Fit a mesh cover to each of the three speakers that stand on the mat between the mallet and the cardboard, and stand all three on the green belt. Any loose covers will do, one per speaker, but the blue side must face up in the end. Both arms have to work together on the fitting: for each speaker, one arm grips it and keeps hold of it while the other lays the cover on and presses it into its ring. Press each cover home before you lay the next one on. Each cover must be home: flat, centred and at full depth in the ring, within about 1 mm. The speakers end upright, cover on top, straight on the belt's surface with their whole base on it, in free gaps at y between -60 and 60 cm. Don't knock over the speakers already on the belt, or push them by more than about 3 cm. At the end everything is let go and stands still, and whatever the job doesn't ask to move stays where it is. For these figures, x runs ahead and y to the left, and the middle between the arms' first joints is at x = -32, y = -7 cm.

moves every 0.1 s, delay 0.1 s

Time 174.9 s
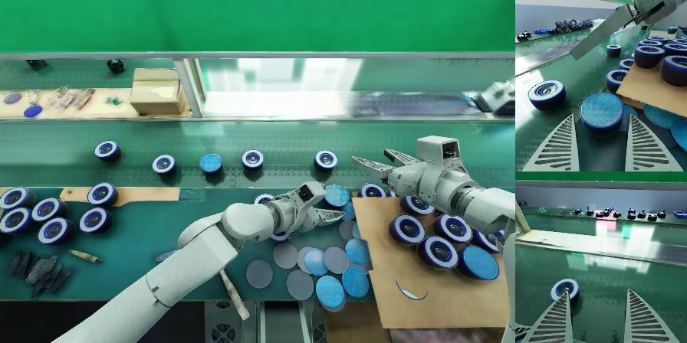C558 R584621339480559578597499526091e577600201 L560642314574553541548500412088e433579225

L499500500500500500493
L500500500500500500493
L500500500500500500493
L500500500500500500493
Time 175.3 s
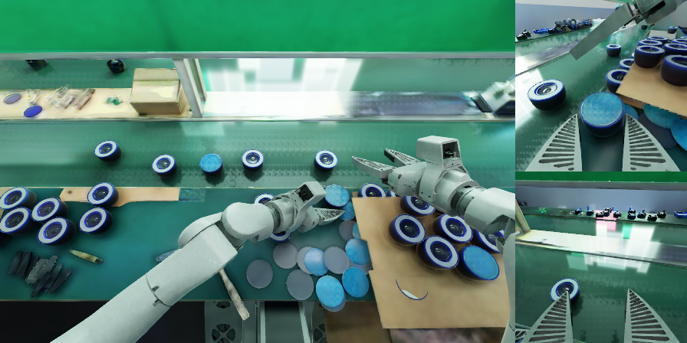C558 R584621339480559579597499526091e577600201 L559642314574553540548500412076e433579225

L500500500500500500493
L500500500500500500493
L500500500500500500493
L500500500500500500495
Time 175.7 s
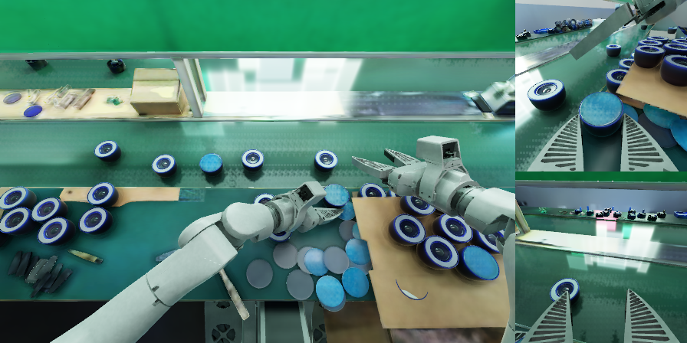C558 R584621339480559578597499526091e577600201 L559642314574553540548500412069e433579225

L500500500500500500495
L500500500500500500507
hold
hold
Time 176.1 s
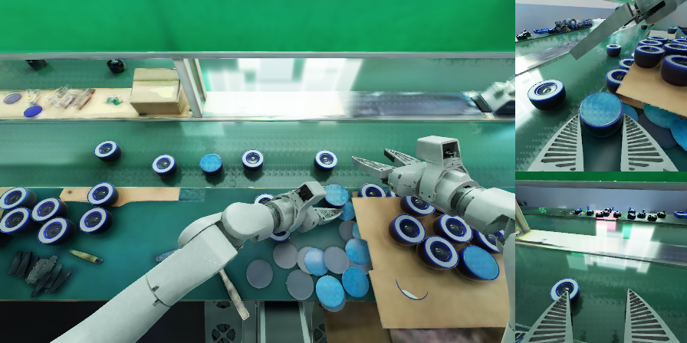C558 R584621339480559578597499526091e577600201 L559642314574553540548500412069e433578225

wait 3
L498497500
L496494500
L491483506
L488474511500499500500
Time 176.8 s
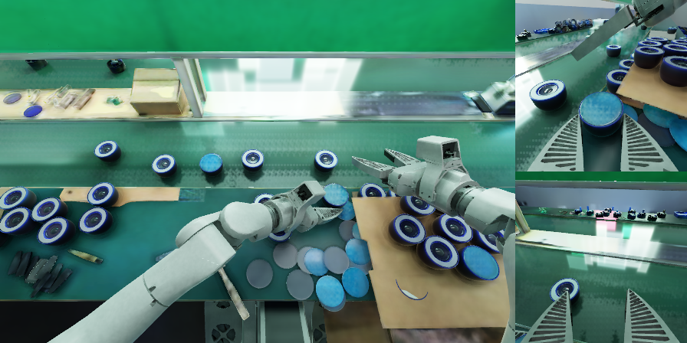C558 R584621339480559578597499526091e577600201 L558640314574554540548500412069e432578225

L484471526500493500500
L482472536500488500500
L481482546500481500500
L480491551500476500500
